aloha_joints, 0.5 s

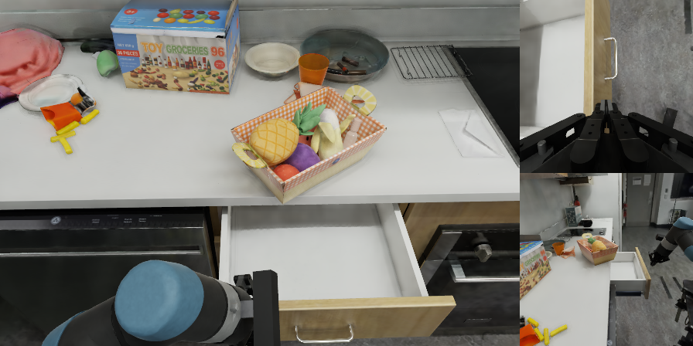R joints -235 -85 145 -176 -81 20, 385 -253 196, 37 -26 -89, -90 -33 -28, 1. Camera 151 -332 822, 64 21 -74, 32 -95 0
[-4.108, -1.483, 2.535, -3.070, -1.413, 0.346, 0.01]

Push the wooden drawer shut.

[-4.134, -1.321, 2.580, -3.282, -1.382, 0.332, 0.00]
